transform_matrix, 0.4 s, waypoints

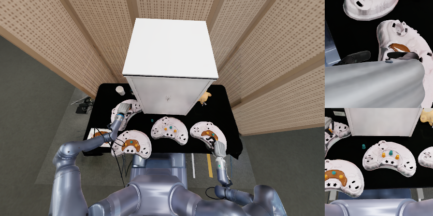R 256 -400 87, 39 50 -78, 89 -42 17, 33, tips 5 100 112, -7 129 139, -14 88 86, -30 82 72, -47 87 67. L 526 249 78, 7 -25 -97, 100 4 6, 32, tips -14 105 115, -4 132 140, 8 84 88, 24 83 75, 41 91 65. Camera 222 -24 901, 37 -1 -93, 0 -100 2
right matrix: 0.240 0.891 0.386 0.256 0.760 -0.419 0.497 -0.400 0.605 0.174 -0.777 0.087; gripper: 0.033; thumb: 0.005 0.100 0.112; index: -0.007 0.129 0.139; middle: -0.014 0.088 0.086; ring: -0.030 0.082 0.072; little: -0.047 0.087 0.067
left matrix: -0.025 0.997 0.073 0.526 0.969 0.042 -0.245 0.249 -0.247 0.065 -0.967 0.078; gripper: 0.032; thumb: -0.014 0.105 0.115; index: -0.004 0.132 0.140; middle: 0.008 0.084 0.088; ring: 0.024 0.083 0.075; little: 0.041 0.091 0.065

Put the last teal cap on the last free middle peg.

right matrix: 0.240 0.891 0.386 0.256 0.760 -0.420 0.497 -0.400 0.604 0.174 -0.777 0.087; gripper: 0.039; thumb: 0.005 0.100 0.111; index: -0.007 0.128 0.139
left matrix: 0.317 0.939 0.132 0.441 0.891 -0.247 -0.381 0.129 -0.325 0.238 -0.915 0.069; gripper: 0.039; thumb: -0.014 0.106 0.114; index: -0.004 0.131 0.140
